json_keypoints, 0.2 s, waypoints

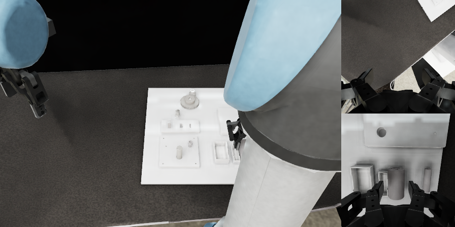R 393 -242 52, 0 0 -100, -6 -100 0, 44. L 326 254 311, 1 2 -100, -66 -75 -2, 85. Camera -117 6 717, 69 -5 -72, -7 -100 0
{"right": {"points": [392.7, -242.5, 172.5, 394.8, -210.0, 52.6, 391.2, -274.2, 52.4]}, "left": {"points": [325.0, 251.7, 430.7, 291.3, 214.3, 309.8, 360.5, 293.2, 311.7]}}

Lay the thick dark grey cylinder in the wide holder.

{"right": {"points": [392.6, -242.8, 161.5, 394.0, -210.1, 41.7, 390.4, -274.2, 41.4]}, "left": {"points": [325.0, 251.7, 430.7, 291.3, 214.3, 309.8, 360.4, 293.2, 311.7]}}
